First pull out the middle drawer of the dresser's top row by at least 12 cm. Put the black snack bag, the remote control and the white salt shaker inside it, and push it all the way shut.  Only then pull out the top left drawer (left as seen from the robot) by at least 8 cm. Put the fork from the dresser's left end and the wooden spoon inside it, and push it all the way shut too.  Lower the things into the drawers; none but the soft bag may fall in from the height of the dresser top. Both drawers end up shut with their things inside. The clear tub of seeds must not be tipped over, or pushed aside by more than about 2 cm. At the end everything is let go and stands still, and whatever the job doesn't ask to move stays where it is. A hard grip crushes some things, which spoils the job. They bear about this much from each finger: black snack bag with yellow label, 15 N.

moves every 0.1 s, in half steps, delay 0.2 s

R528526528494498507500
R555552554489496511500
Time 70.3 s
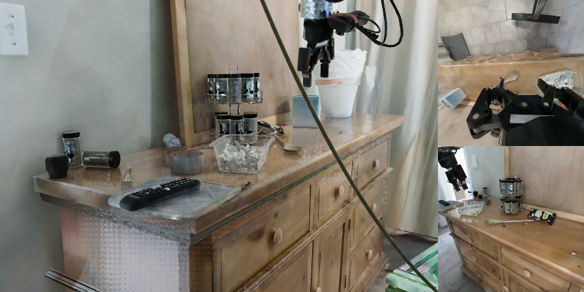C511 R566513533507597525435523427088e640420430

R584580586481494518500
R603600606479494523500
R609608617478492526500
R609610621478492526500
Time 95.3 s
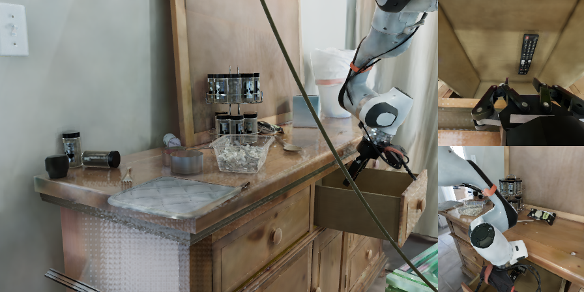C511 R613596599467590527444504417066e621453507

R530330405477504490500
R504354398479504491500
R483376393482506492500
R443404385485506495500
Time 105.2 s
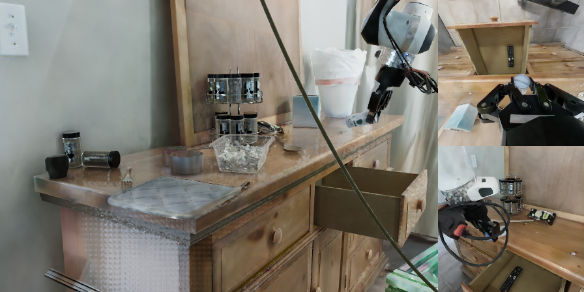C511 R623544575477595521439503421041e633422462

R585624577494494502490
R560654578495494504490
R526674580498496505490
R506684581498496507490
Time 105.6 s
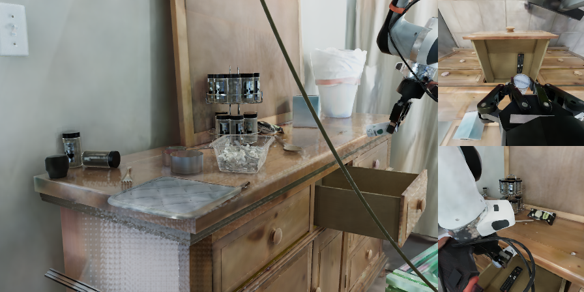C511 R641555585475594521441502419041e629428478

R472678590504498509490
R450666598507500512490
R420646605512500515490
R403630610515500518490
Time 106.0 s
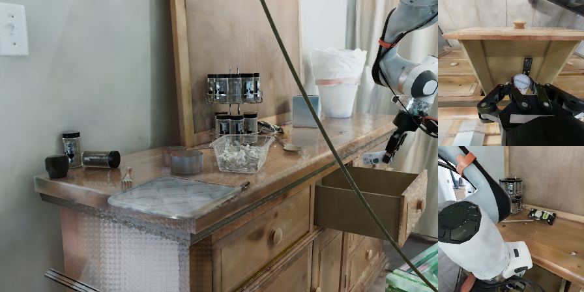C511 R640582594470593520443499418041e626444500

R406614602515500518490
R420606593515502516490
R451596572511502513490
R473588558510502509490
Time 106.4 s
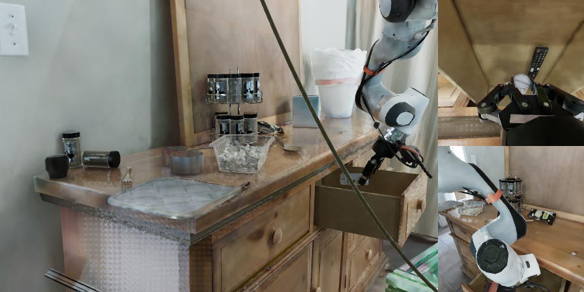C511 R625603605462590524444498417041e625461513

R493580543508502505490
R502574533508504505490
R506546528506504504490
R505522524
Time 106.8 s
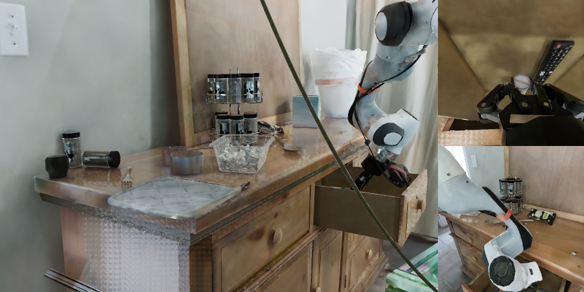C511 R619618611459587527444499417041e626475519

R504500522
R502488521
R502486516504500500522
R502490512503500501522
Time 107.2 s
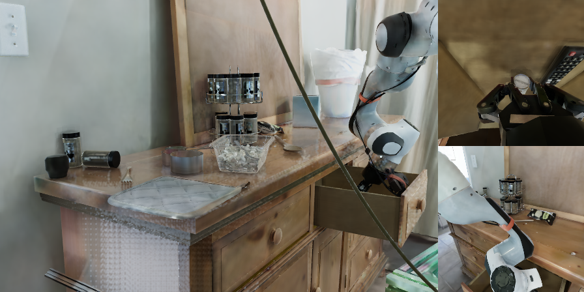C511 R619624612458586528443499418041e628481521

R503492507503500501522
R503496501500500500514
R501500497500500500505
R500500496
